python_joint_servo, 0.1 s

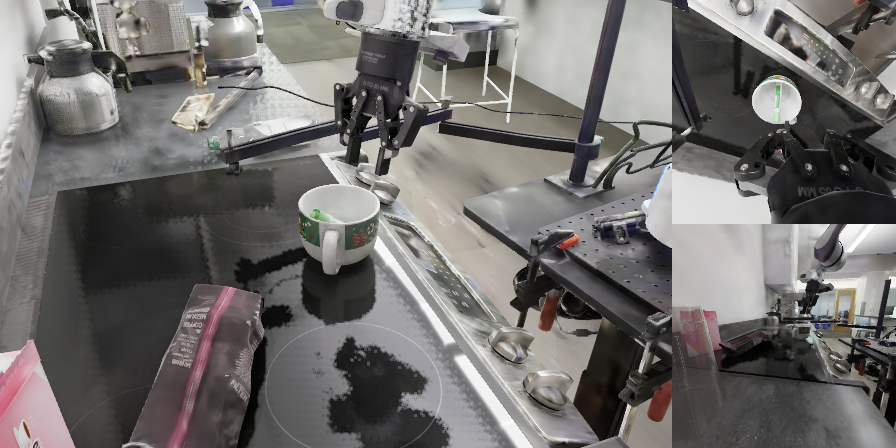R joints -9 0 -20 -146 25 154 -71, 436 -222 175, 22 8 -97, -33 94 0, 49. Camera 804 384 515, -40 -75 -53, -88 47 0
arm.servo_j([-0.161, -0.007, -0.342, -2.549, 0.436, 2.679, -1.232])
arm.gripper.move(0.049)

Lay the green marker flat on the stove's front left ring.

arm.servo_j([-0.189, 0.070, -0.355, -2.493, 0.606, 2.688, -1.433])
